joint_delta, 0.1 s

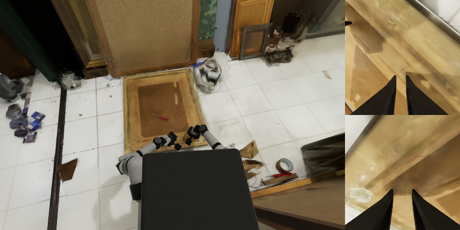R joints -17 28 -32 -81 -77 -28 -67, 467 -172 47, 11 -9 -99, 57 82 -1, 27. L joints -20 26 -56 -84 -63 -3 -35, 445 -10 59, 35 -40 -85, -55 65 -53, 14. Camera -147 19 1417, 51 -2 -86, -5 -100 -1

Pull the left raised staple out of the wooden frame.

R500500500500500500500501 L503499500499502503498501
